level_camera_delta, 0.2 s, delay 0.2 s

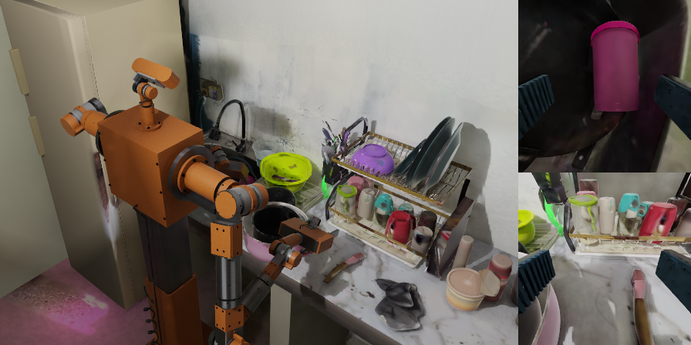R 222 1142 1334, 60 34 72, 77 -1 -64, 88. L -106 1312 1865, 23 84 50, 94 -5 -34, 85. Camera 1451, 0 56 83, 100 0 0

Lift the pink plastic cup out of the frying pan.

R500500500 L513517508487501503496
